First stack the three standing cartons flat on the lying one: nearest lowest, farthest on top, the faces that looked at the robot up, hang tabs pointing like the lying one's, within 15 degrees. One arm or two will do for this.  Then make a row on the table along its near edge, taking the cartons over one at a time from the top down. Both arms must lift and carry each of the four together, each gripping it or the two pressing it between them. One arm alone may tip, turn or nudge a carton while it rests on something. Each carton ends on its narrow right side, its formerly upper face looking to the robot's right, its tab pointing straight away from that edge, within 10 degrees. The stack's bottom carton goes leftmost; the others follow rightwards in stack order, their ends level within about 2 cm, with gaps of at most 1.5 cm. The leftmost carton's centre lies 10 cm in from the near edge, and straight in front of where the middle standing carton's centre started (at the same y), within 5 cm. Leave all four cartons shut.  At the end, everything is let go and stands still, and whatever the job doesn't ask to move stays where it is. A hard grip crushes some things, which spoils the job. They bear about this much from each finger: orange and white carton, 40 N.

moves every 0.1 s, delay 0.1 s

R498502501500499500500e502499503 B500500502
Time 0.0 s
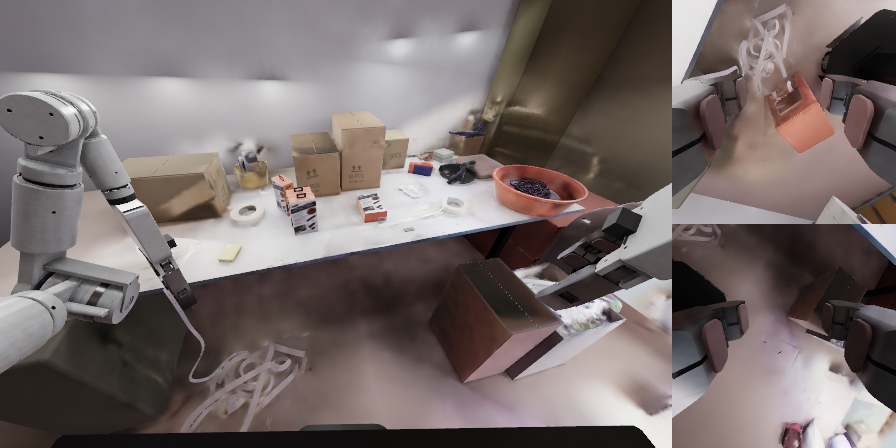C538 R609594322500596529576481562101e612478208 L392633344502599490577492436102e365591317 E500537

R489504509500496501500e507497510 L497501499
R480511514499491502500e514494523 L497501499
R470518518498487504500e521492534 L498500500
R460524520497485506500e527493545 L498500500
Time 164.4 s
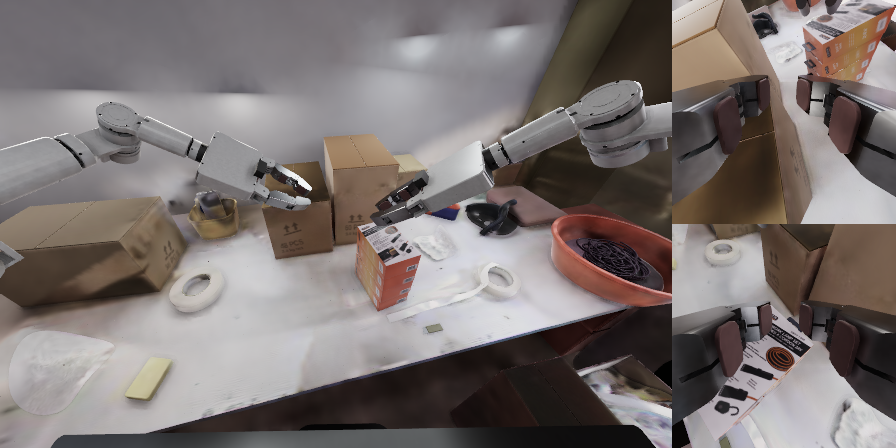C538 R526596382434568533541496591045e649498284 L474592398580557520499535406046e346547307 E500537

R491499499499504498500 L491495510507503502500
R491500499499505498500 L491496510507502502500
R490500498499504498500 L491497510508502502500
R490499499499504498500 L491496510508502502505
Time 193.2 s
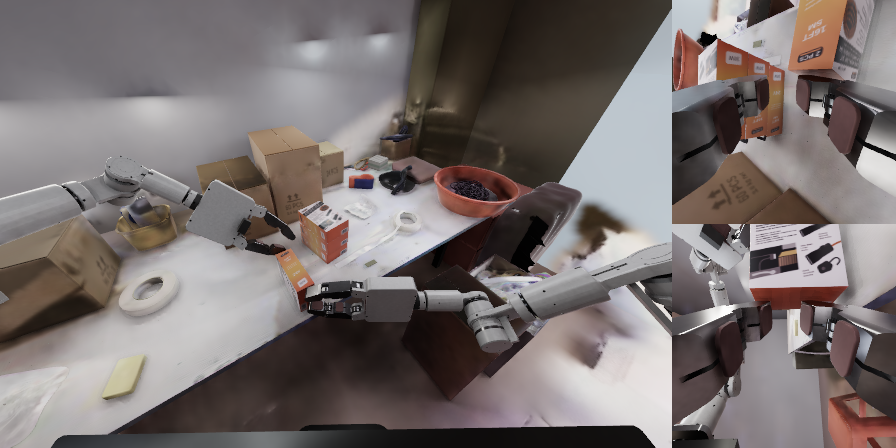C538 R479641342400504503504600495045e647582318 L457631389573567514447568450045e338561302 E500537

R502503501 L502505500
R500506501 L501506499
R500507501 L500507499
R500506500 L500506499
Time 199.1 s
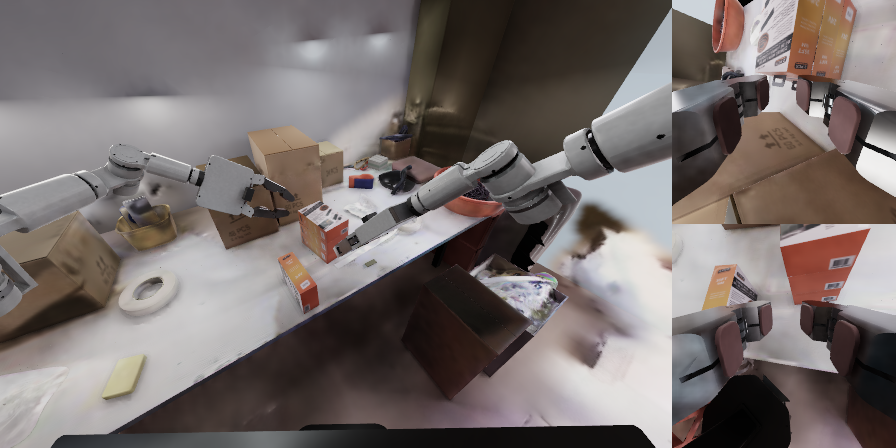C538 R505625377449578536576520562046e608488292 L454616424574557535463578450045e346561308 E500537

R502497507504499495500 L501498505
R502498506504499495500 L500498505
R502498505504499496500 L500498504501499500500
R502498505503500496500 L500498504
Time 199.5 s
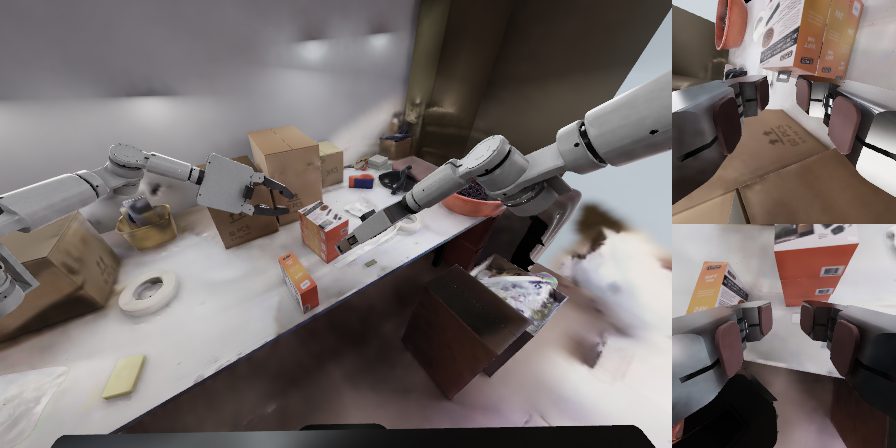C538 R506624379454580540576511564046e602486289 L454614426574556536465579450045e347561309 E500537

R501498504502500497500 L500499502
R501498504503499497500 L500499503
R502499504502500498500 L500499503
R501499503502500498500 L500499503500499499500
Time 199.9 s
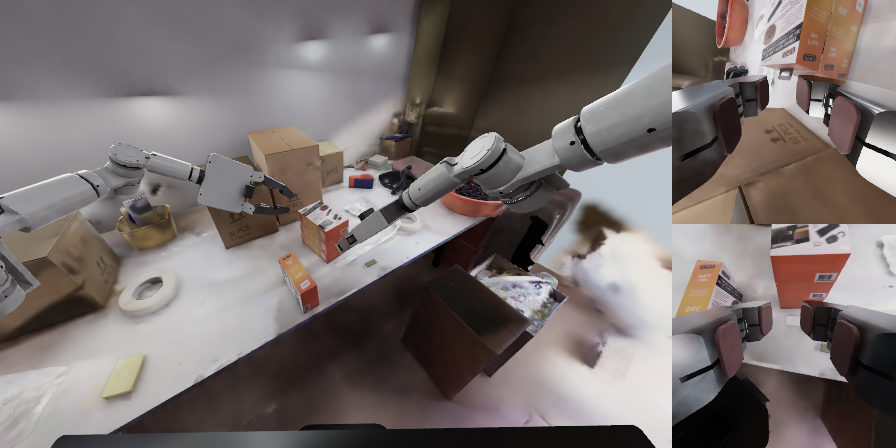C538 R506623381458580543576506565046e598485286 L454614427574556537465579450045e347561309 E500537

R501499503502499498500 L500499502
R501499503502499498500 L500499501
R501499503501500498500e490498495 L500499502
R501500502501500498500 L500499502
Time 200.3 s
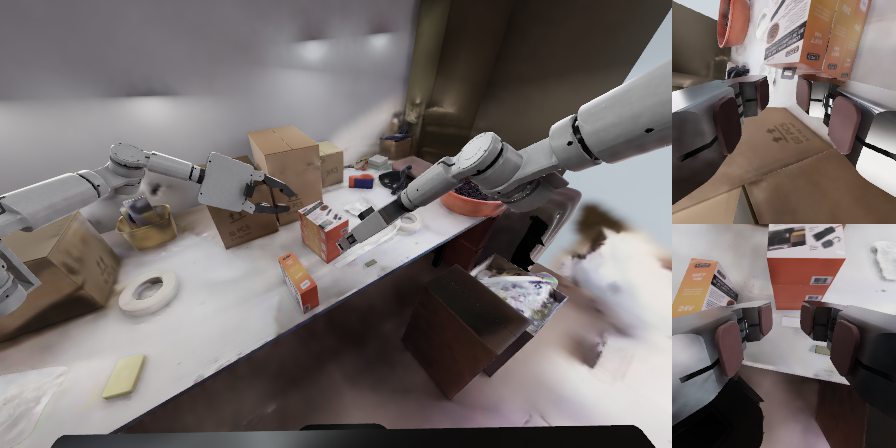C538 R507623382460580545575501566046e595484285 L454613428574555538466580450045e347561309 E500537

R501500502 L500500502501499500500
R500500501501500498500 L500500502
R501499502
R501499502502500499500 L500499501
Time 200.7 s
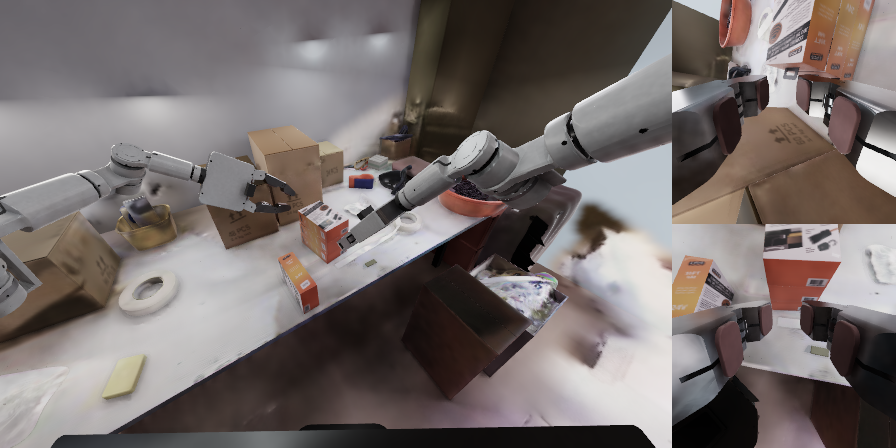C538 R507623384462580546575498566046e592483283 L455613429574555538466580451045e347561309 E500537

R501500502502500498500 L500499502
R500499502 L500499502
R501499503501499499500 L500500501
R501499503501500499500 L500500502
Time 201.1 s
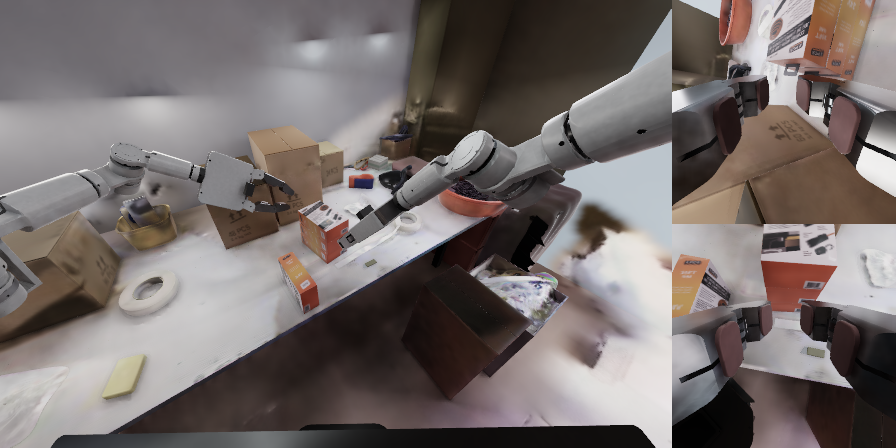C538 R508622384463580548575495566046e590483282 L454613430574555539466580450045e347561309 E500537

R500499502501500498500 L500499502
hold
hold
hold
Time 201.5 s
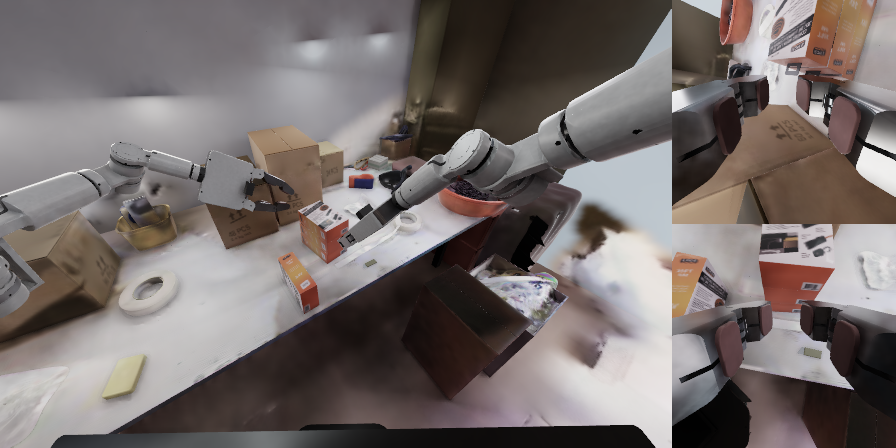C538 R508622385465580548575493566046e588483281 L454612430574555539467580450045e348561310 E500537

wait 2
R497503504 L505504502501499500500
R494506508 L510507504
R494508509 L512508503
R494508508 L511508504
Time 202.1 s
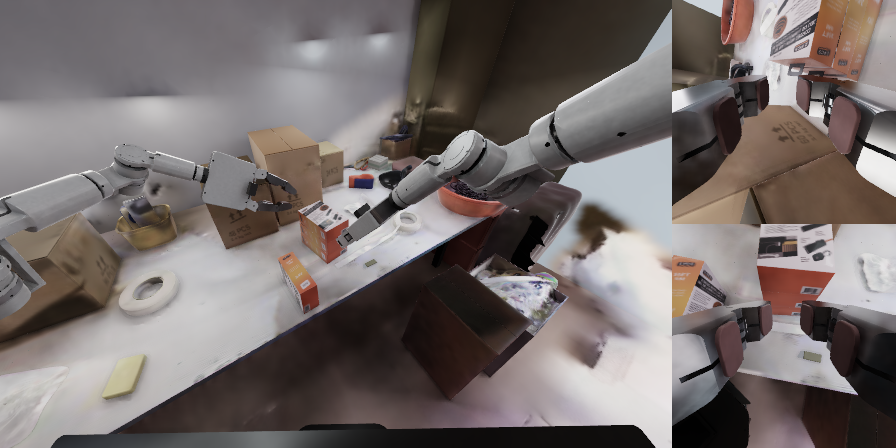C538 R506623388465580549575493566046e586484283 L456613431574554540467581451045e349562310 E500537

R493508508 L511508504
R493508509501500499500 L511509504
R494508508 L510508504
R494507507 L509507504
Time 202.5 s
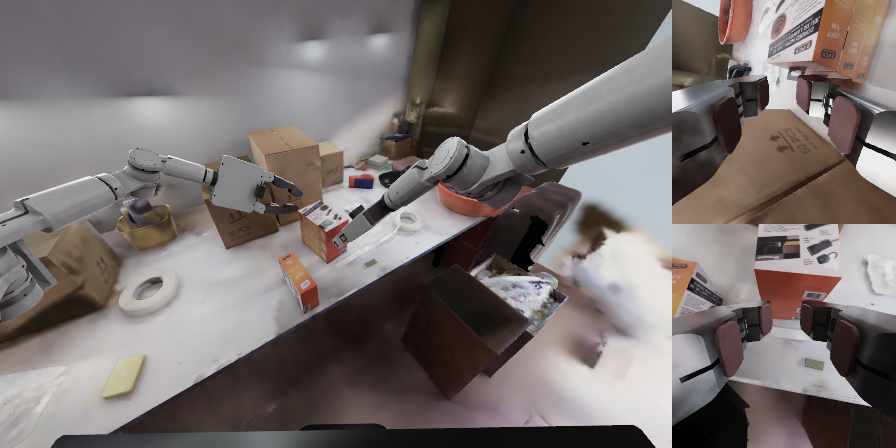C538 R503626391465580549574492566046e583487286 L461617433574554540467581451045e352563312 E500537

R496504504 L506505502
R496502504 L505502497
R495500506 L505500494
R496500506 L504500495
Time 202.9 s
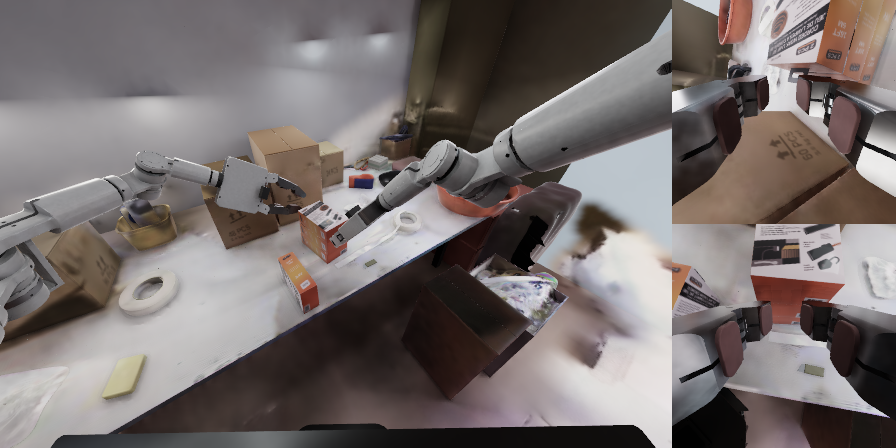C538 R502627394465580549575492566046e581489288 L464618433574554540467581451045e353564313 E500537

R496499505e499503504 L505500495
R496498505 L504500495
R497498504 L502500496
R498497502 L501498498
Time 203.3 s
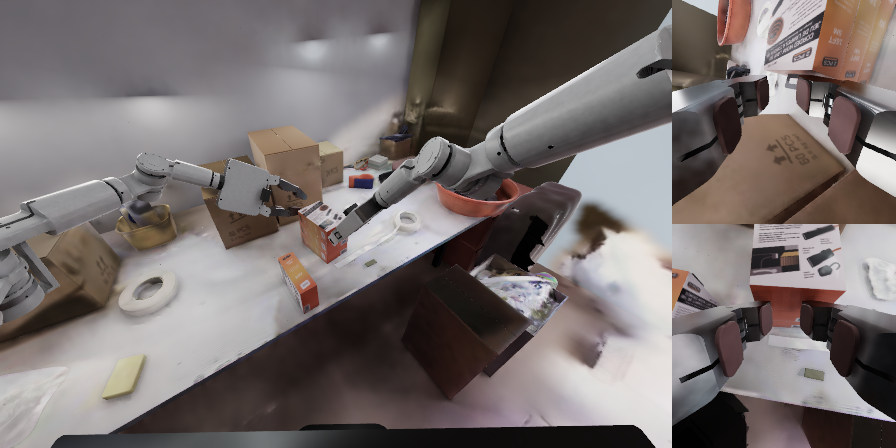C538 R500627395466580549575492566046e579490288 L464619432573555540467581451045e352564312 E500537

R499496501 L501496499
R500493500 L501493499
R500490500 L500490499
R500487501 L500487500
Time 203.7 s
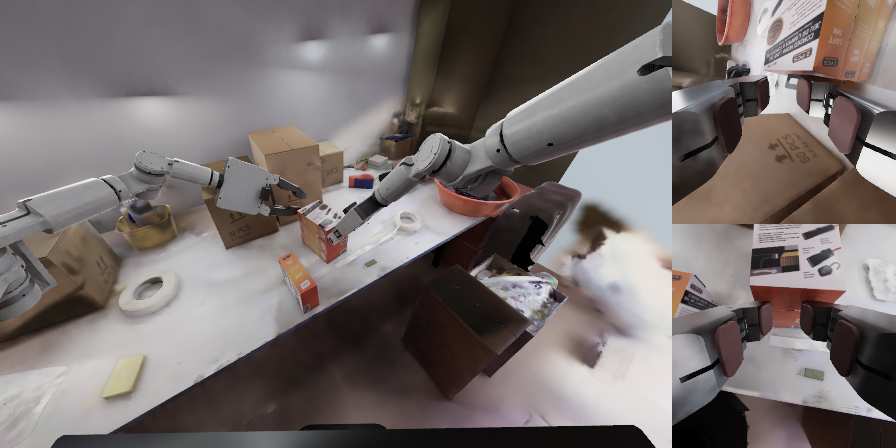C538 R500626395466580548575492566045e578489287 L464617432573555541467581451045e351563312 E500537

R500487501 L500487500
R500492501 L501492500
R500497501 L501498500
hold
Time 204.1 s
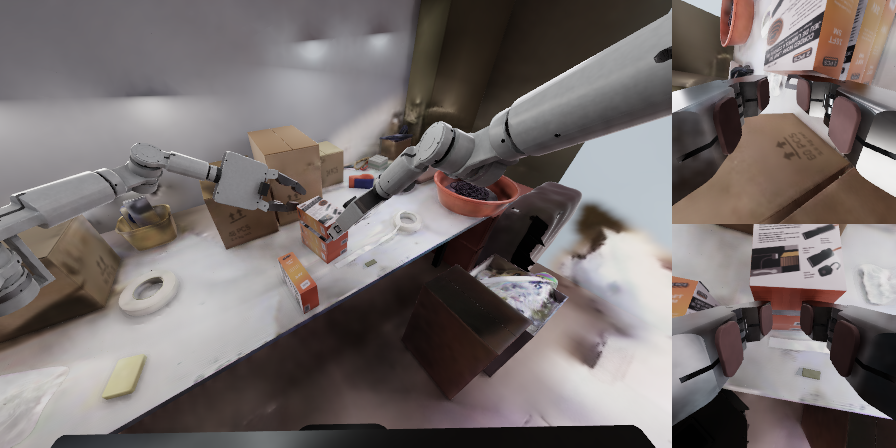C538 R500622395466580549575492566046e578488285 L464613432573555541467581451045e351561312 E500537

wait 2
R497498496497499502500 L497498495
R494495491493500504500 L495495490498501500500
R494495490493500505500 L493493490498502500500
R494495491493500505500e513501507 L493493491498502500500
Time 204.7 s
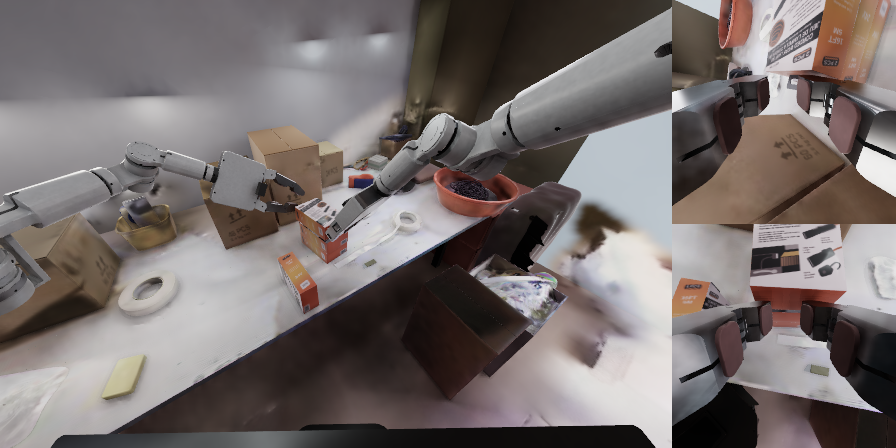C538 R498621392463582543575499566046e579488286 L463612429573556539466580450045e350560311 E500537

R493495490493500505500 L494494490498502500500
R493495490493500505500 L494495489498501500500
R493496489493500505500 L494495489497501500500
R494497491495500504500 L495495491498502500500
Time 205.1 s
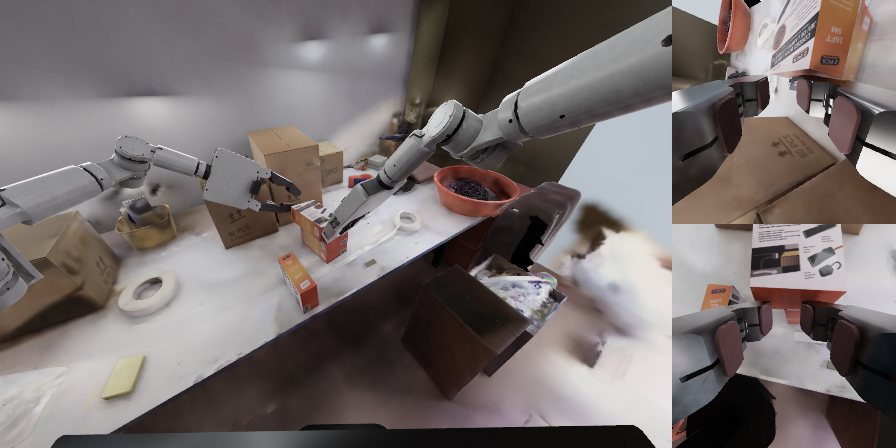C538 R495619387457583534574512566046e584489289 L460610424574557535464578449045e349558310 E500537

R494497491495500505500 L495496491498502501500
R493497490494500505500 L494497490
R494497490494501505500 L494495490498501500500
R493497489494501505500 L494496489498502500500
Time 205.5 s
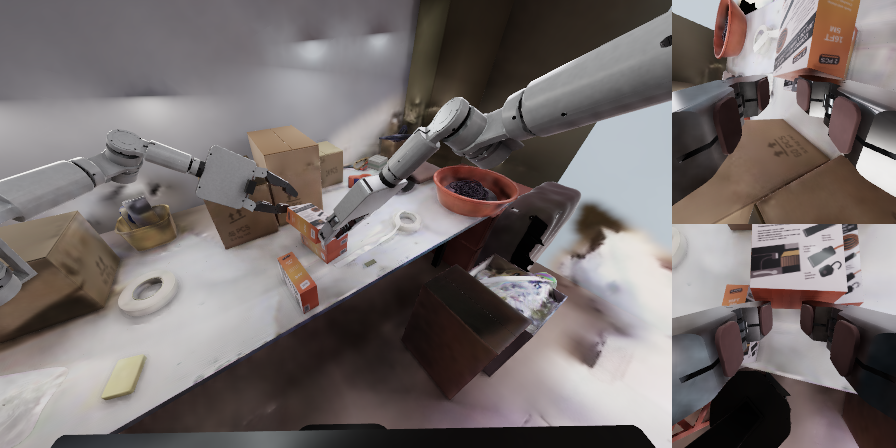C538 R493618383451583527573522564046e587490291 L458609420575559532462576448045e348556309 E500537

R495498492495500504500 L496497493
R495498492495500504500 L496497492498502501500
R493498490495501505500 L495497490498502501500
R493497489495501505500 L495496490498501500500
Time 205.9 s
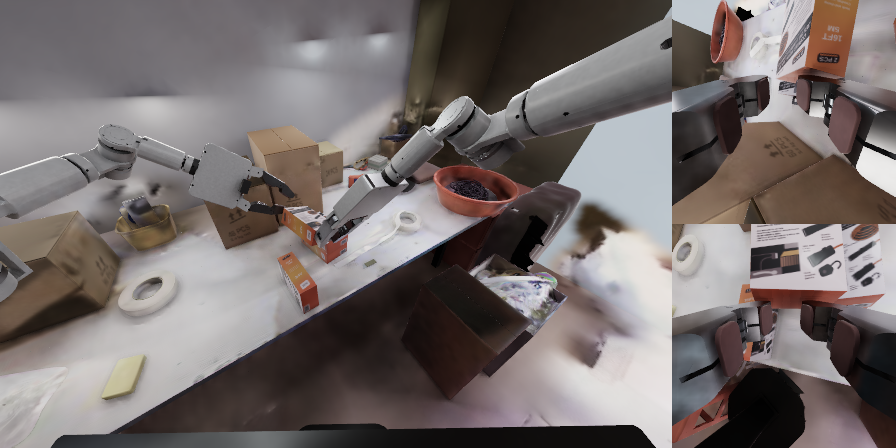C538 R490617378446581521572532562046e591491294 L456607416575560528460575447045e347555309 E500537

R493498489495500505500 L494496490498501500500
R494498491496501504500 L495496491499502501500
R494498490496501504500 L495497491499502501500
R493498489495501505500 L495497490498501501500
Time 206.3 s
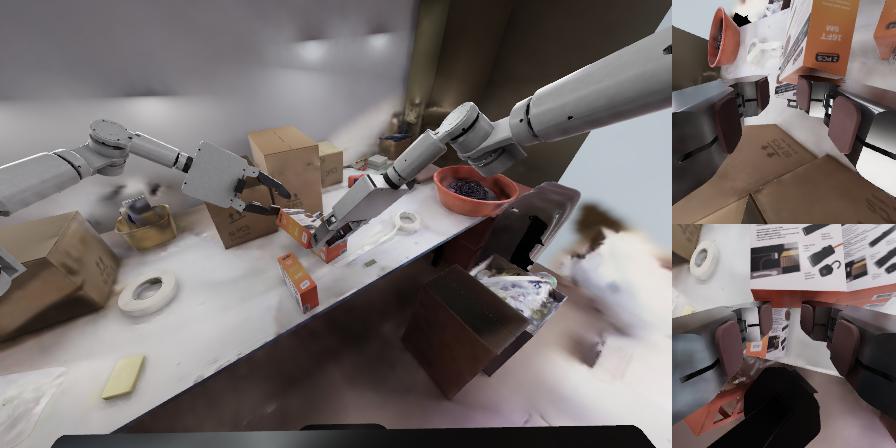C538 R487616373441579516570541559046e595492296 L454606412575561525458573447045e346553308 E500537

R493497490495501505500 L495497490
R493498489496500505500 L495496490498501500500
R493498489496500505500e515505507 L494496490498502500500
R493498490495501505500 L495496491499502501500
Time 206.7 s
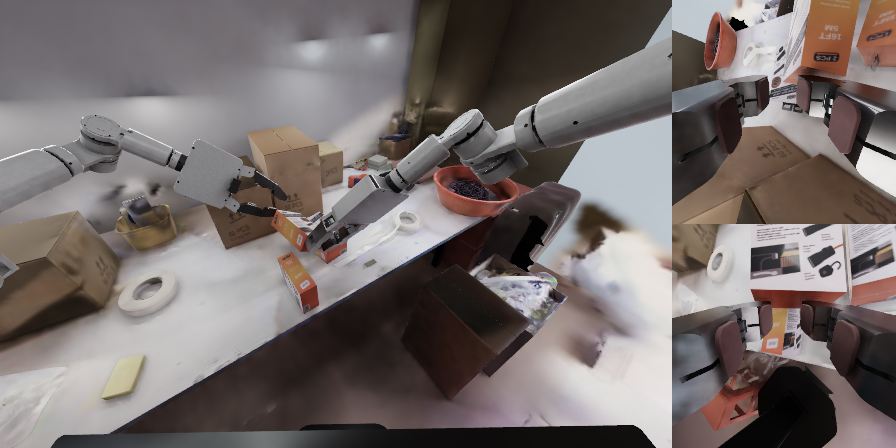C538 R484615368435575511567550556046e599493298 L451604408575562522457572445045e345552307 E500537

R493497490495501505500 L495497490498501501500
R493498489496501505500 L495497490
R492498489496501505500 L494497490499501501500
R492498488496501505500 L494496490498502501500
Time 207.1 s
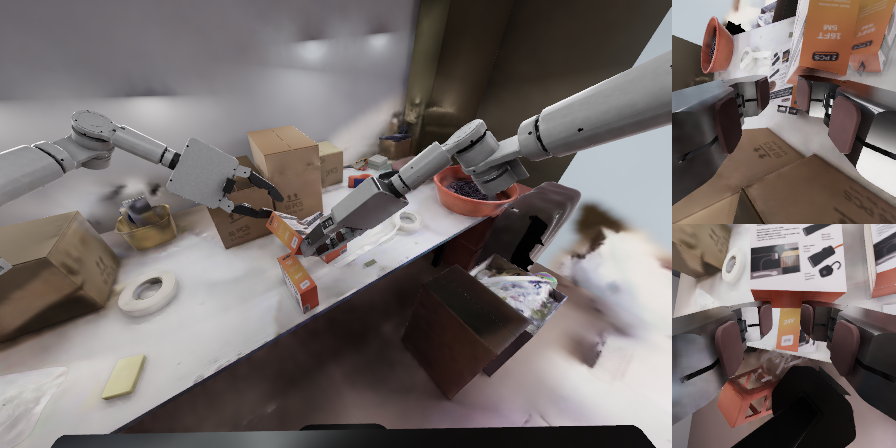C538 R481614363430571507563558551046e604495301 L449603404575564520455570445045e344551306 E500537

R495499493497501504500 L497497494
R496499493497501504500 L497498494
R494498490496501505500 L495498491499501501500
R493498489496501505500 L495497489
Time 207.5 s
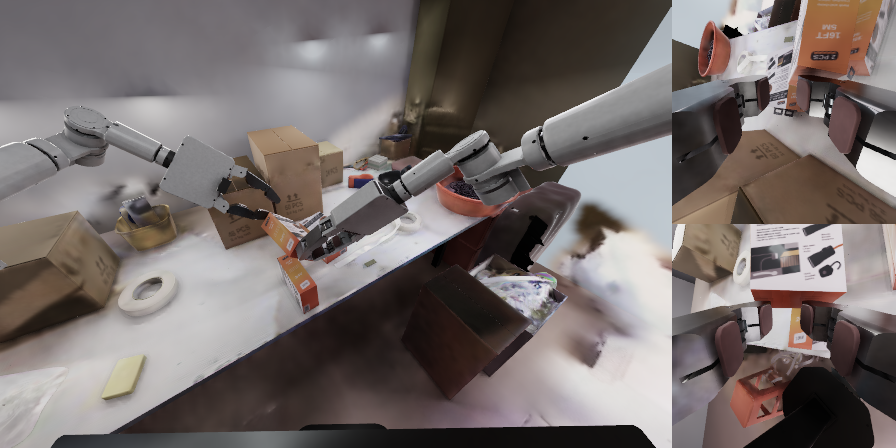C538 R478613359425566504560564548046e608498303 L447602400574565517453569445045e343550305 E500537

R492499489496501505500 L495497490499501501500
R492499488496501505500 L494497490498501501500
R495499493497501504500 L496498493
R496499493497501504500 L497498493499501500500
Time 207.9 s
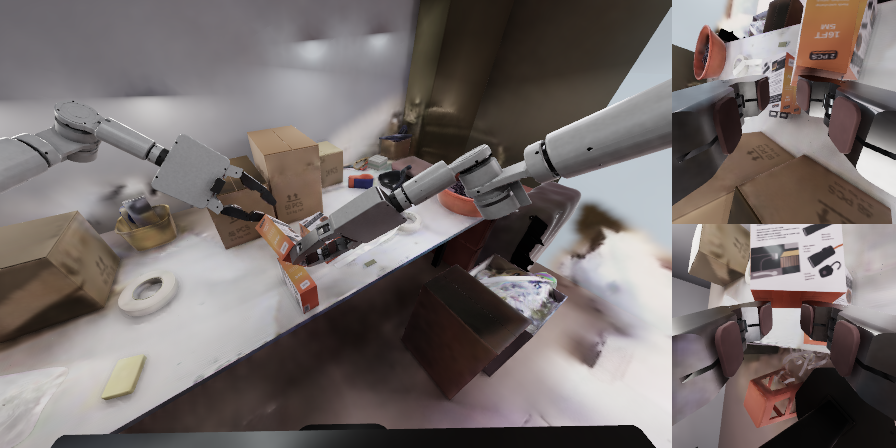C538 R475612355421561501556571543046e613501306 L445601396574566515451567444045e342548304 E500537

R494499490496501505500 L496498491
R492499489495501506500 L495499490498501501500
R492499489495501506500 L494499489
R493500489496502506500 L495498490499501501500
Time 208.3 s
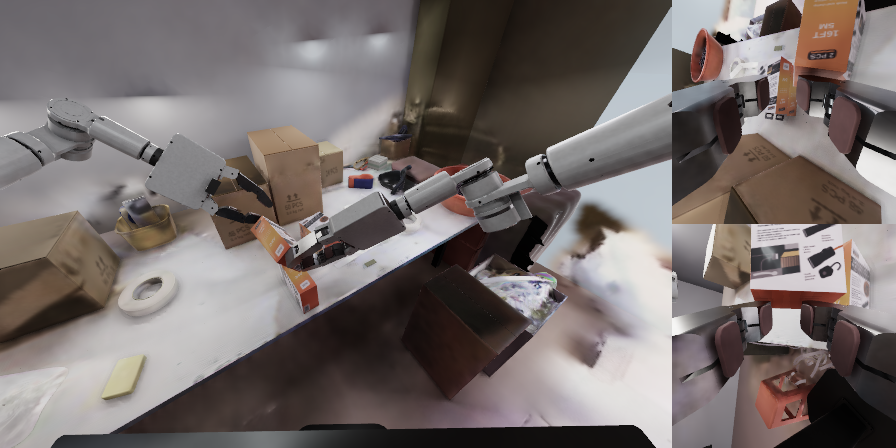C538 R472612350416555499550577539046e618505309 L443601393573567513450566444045e341548303 E500537

R496500493497501503500 L497498494
R496501492497501503500 L498500494
R494502491496501505500e517521510 L496501491499501501500
R493501488495501507500 L496500489
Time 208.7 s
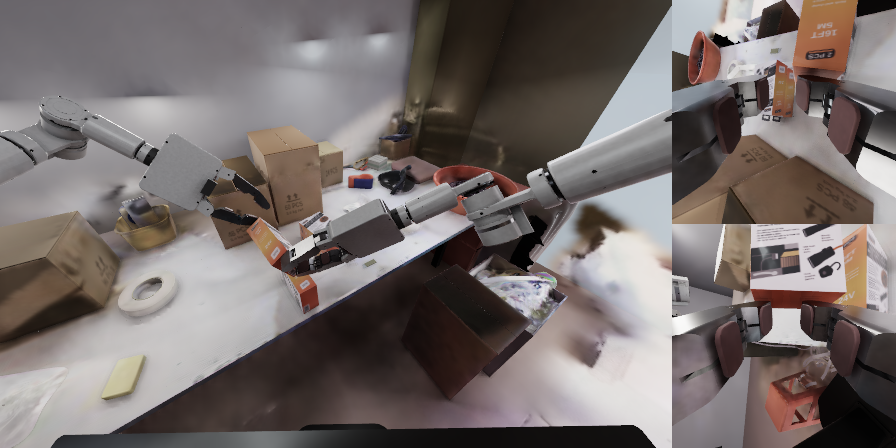C538 R469611346413550498546582534046e623511312 L441600389573568511448565444045e340547301 E500537

R493501489495502507500 L496500490499501500500
R494500490495502505500 L496500491
R495503490496501505500 L497502492499501501500
R494504489496501507500 L497504490e497497496
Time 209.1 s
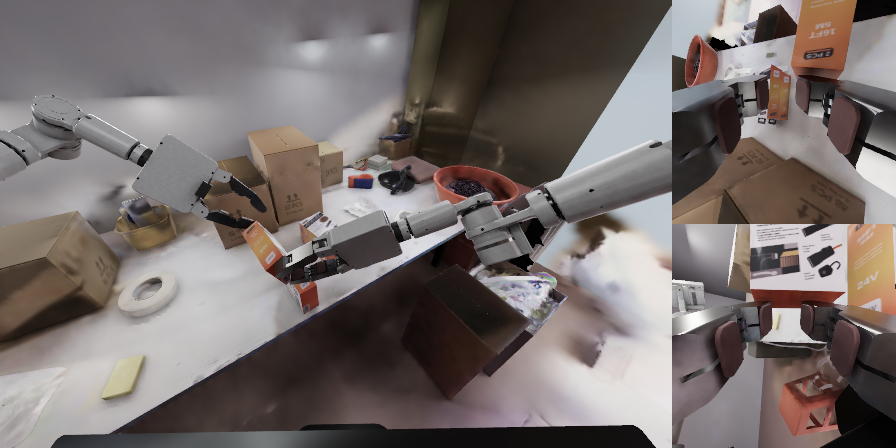C538 R466612342409542497539588528046e630522317 L440600385572568509447564444045e338547300 E500537

R494505489495501507500 L497504489
R494505489494501507500e509531508 L496504489499501501500
R496503494496501505500 L497502494
R498506494496502504500 L499505495
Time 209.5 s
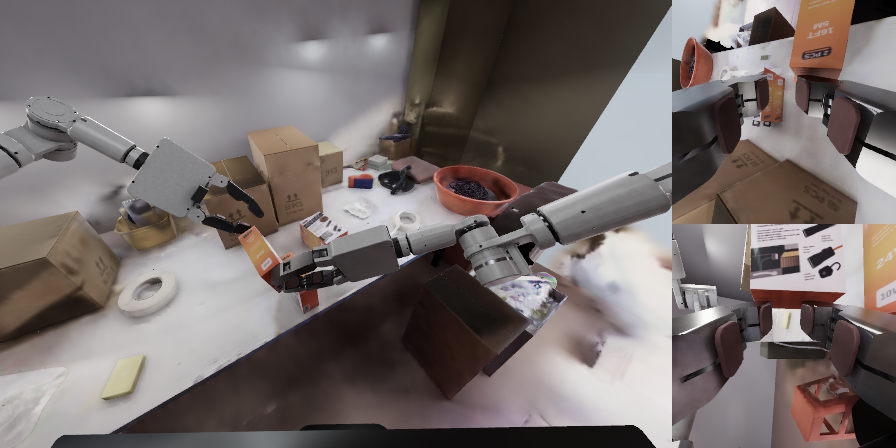C538 R464613337406533496531592523046e635535320 L438602382572569508445563445045e336547298 E500537

R497508492496501506500 L499508493
R496510491495501507500e503529506 L499508491
R496511492495501506500e500524505 L499508492499501500500
R498512493495501505500 L500510494
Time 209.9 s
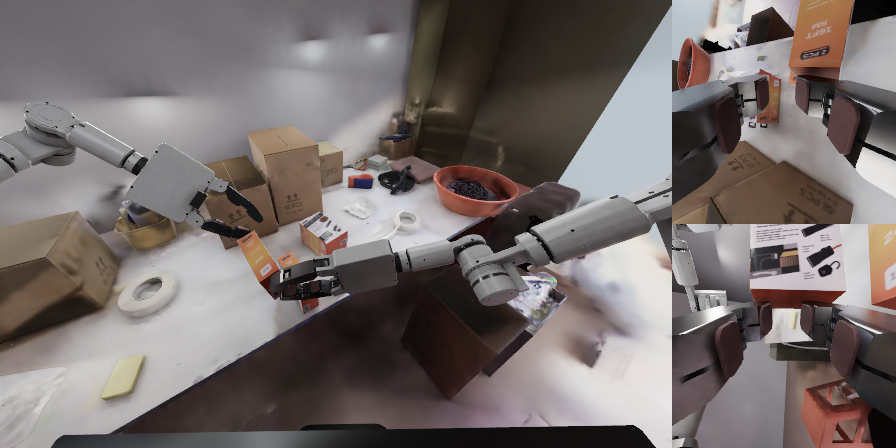C538 R463616334403524496523596517046e637546322 L438605379571570508445563445045e334548296 E500537

R500514496496501504500 L501513497
R500515496496501504500 L502514497501500499500
R500514496497501505500 L502513496
R500515496497501505500 L502514495
